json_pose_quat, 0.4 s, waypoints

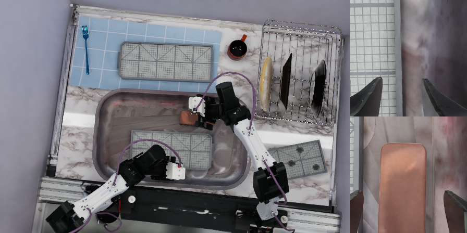R 357 6 106, -7 81 -58, 100 7 -3, 69. L 141 78 83, 4 -70 -71, -100 -7 1, 36. Camera 148 55 1505, 14 2 -99, 13 -99 0
{"right": {"position": [0.357, 0.006, 0.106], "rotation": [0.341, -0.611, -0.647, -0.303], "gripper": 0.069}, "left": {"position": [0.141, 0.078, 0.083], "rotation": [0.263, 0.678, -0.629, 0.274], "gripper": 0.036}}

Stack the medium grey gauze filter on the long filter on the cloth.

{"right": {"position": [0.357, 0.006, 0.102], "rotation": [0.341, -0.613, -0.646, -0.300], "gripper": 0.070}, "left": {"position": [0.145, 0.082, 0.027], "rotation": [0.258, 0.682, -0.627, 0.276], "gripper": 0.037}}
